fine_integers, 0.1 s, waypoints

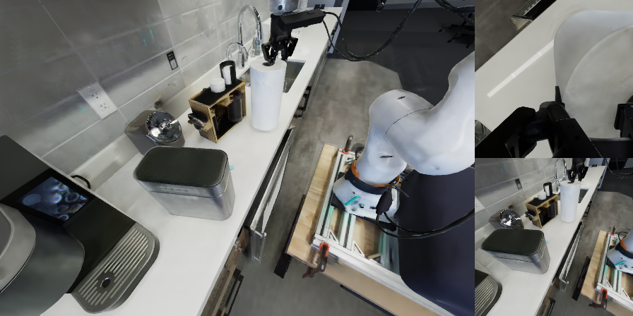R 432 -184 262, 0 -1 -100, 58 81 -1, 38. Camera 189 489 539, 38 -52 -76, -85 -51 -8
43211,-18426,26188,9611,29862,-152,3778

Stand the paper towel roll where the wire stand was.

43294,-18041,29520,9584,29793,-43,44
